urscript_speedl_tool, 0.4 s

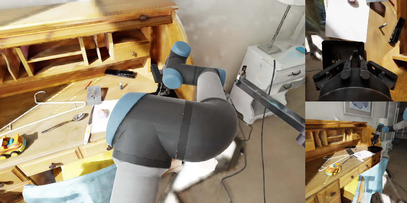R 41 657 753, -27 94 19, -26 -26 93, 22. Camera 759, 1 70 72, 100 -1 0

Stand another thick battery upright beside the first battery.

speedl(in_tool([-0.021, -0.008, 0.101, 0.00, 0.00, 0.00]), a=5)
rq_move(190)
